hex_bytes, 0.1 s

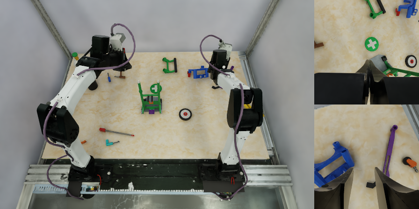R 297 825 687, 29 53 79, 94 -1 -34, 37. L -159 703 617, 52 57 64, 85 -30 -44, 0. Camera 946, -3 87 49, 100 4 0

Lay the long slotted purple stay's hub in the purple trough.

7E483D8387E7802815945800800800800800800FFF
